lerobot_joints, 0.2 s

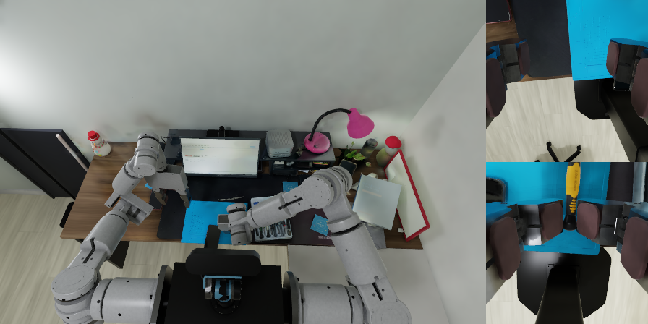R joints 26 115 135 92 109 -39 -81, 371 -7 42, 18 1 -98, 2 -100 -1, 18. L joints -150 -89 129 -110 -66 142 -77, 440 271 207, 0 0 -100, -13 -99 0, 98. Camera -104 -39 1334, 57 1 -82, 3 -100 1
{"right_j1.pos": 25.8, "right_j2.pos": 115.0, "right_j3.pos": 134.6, "right_j4.pos": 91.9, "right_j5.pos": 109.4, "right_j6.pos": -38.8, "right_j7.pos": -81.2, "right_grip.pos": 18, "left_j1.pos": -149.6, "left_j2.pos": -89.2, "left_j3.pos": 129.4, "left_j4.pos": -109.9, "left_j5.pos": -66.1, "left_j6.pos": 142.4, "left_j7.pos": -77.1, "left_grip.pos": 96}

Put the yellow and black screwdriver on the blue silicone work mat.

{"right_j1.pos": 23.9, "right_j2.pos": 114.4, "right_j3.pos": 135.1, "right_j4.pos": 91.7, "right_j5.pos": 107.3, "right_j6.pos": -39.4, "right_j7.pos": -79.1, "right_grip.pos": 17, "left_j1.pos": -149.6, "left_j2.pos": -89.2, "left_j3.pos": 129.4, "left_j4.pos": -109.9, "left_j5.pos": -66.1, "left_j6.pos": 142.4, "left_j7.pos": -77.1, "left_grip.pos": 92}
